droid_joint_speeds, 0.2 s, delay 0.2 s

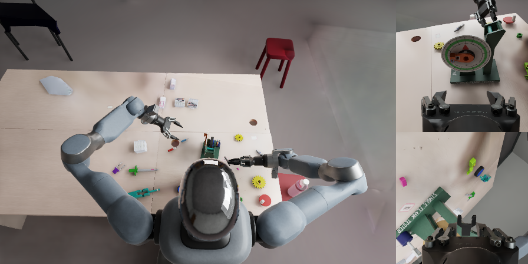R joints 28 30 -111 85 -75 -5 65, 389 -150 118, 6 97 -23, -66 21 72, 35. L joints -32 -42 78 -72 -51 -6 65, 530 125 168, -6 -71 -70, -98 17 -9, 76. Camera -116 27 1247, 52 0 -85, 2 -100 1

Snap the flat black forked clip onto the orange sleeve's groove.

[-0.26, 0.09, 0.13, -0.06, 0.65, 0.16, -0.02, 1.00, 0.00, 0.00, 0.00, 0.00, 0.00, 0.00, 0.00, 0.27]
